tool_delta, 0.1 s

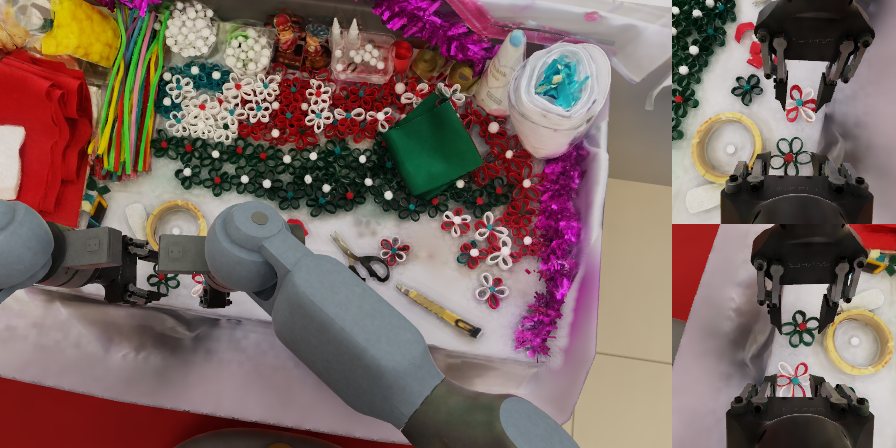R -196 984 150, -34 94 0, -1 0 100, 37. L -259 985 159, 35 94 2, 5 0 -100, 48. Camera 1029, 0 97 24, 100 0 0

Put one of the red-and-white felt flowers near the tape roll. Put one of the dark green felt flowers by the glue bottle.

R504496521500500500494 L494506515500500499495
